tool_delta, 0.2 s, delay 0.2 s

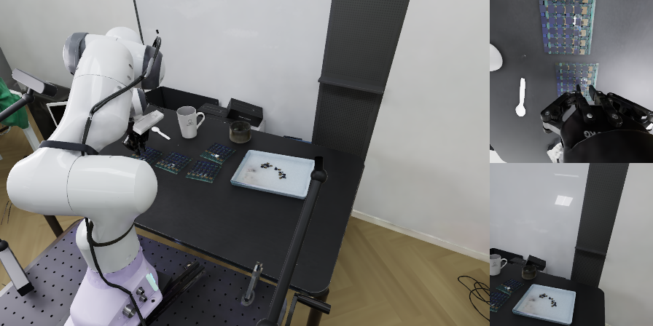R -450 821 1099, 0 100 2, -47 1 -88, 26. Camera 862, -1 63 78, 100 1 0

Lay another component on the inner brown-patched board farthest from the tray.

R626461483498501496501
